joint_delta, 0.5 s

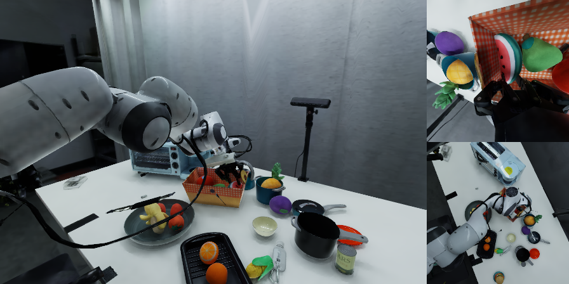R joints 1 67 17 -56 -38 128 7, 815 104 55, 22 -22 -95, -35 89 -28, 36. Camera 110 -418 499, 71 65 -27, 66 -75 -5

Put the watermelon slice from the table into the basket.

R502507498505500502500469
